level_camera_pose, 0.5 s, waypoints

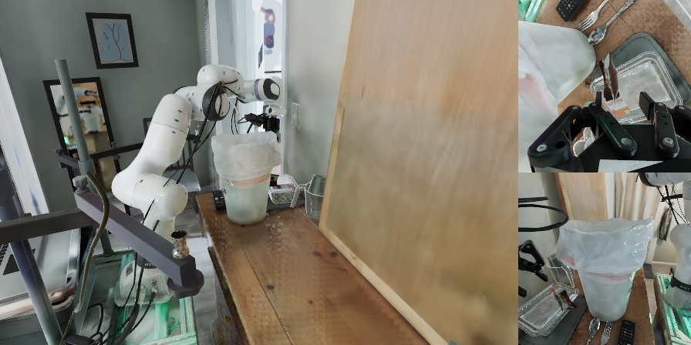R 45 440 1307, -9 91 -42, 41 41 81, 55. Camera 635, 0 37 93, 100 0 0
R511610577491591458541541581055

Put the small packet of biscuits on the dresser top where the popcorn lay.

R508624570491586449534550580056
